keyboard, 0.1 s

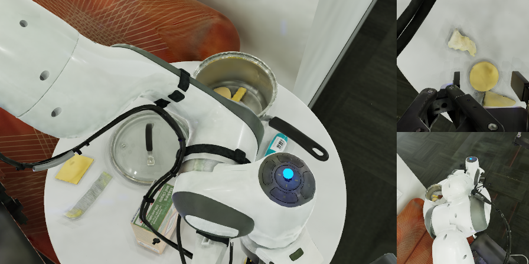R 99 847 239, -2 100 0, 19 1 98, 66. Camera 875, 0 86 51, 100 0 0

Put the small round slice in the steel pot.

> f3
